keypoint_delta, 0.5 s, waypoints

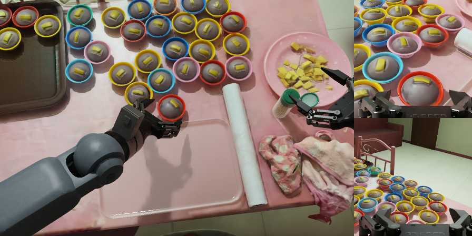R 269 670 323, -56 37 74, 77 -10 63, 90. L -25 876 344, 43 67 61, 82 0 -58, 90. Camera 915, 0 94 34, 100 0 0

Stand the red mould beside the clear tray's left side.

R461505507503534446447524469 L507512512495500506503500498
